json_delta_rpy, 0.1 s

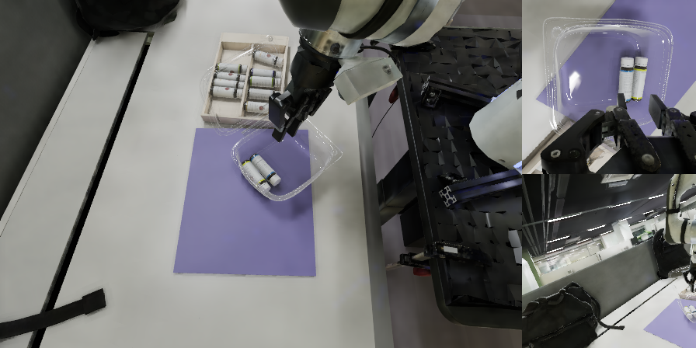R 429 35 122, 26 26 -93, 66 65 37, 33. Camera 452 351 566, 3 -45 -89, -100 -7 0

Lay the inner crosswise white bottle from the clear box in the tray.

{"arm": {"position": {"x": 1.0, "y": 1.5, "z": -3.0}, "rotation": {"roll": 0.0, "pitch": 0.0, "yaw": -0.2}, "grip": 0.37}}
